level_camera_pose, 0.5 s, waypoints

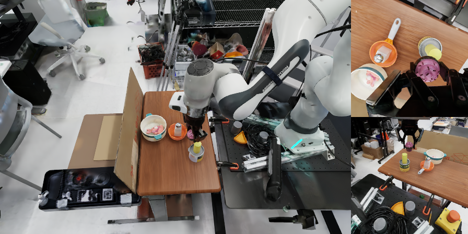R 69 673 449, 1 100 2, 45 2 -89, 50. Camera 824, 0 78 63, 100 0 0
R517668362501600502545502411050

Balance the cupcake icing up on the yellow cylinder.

R523667358500600500539500408010
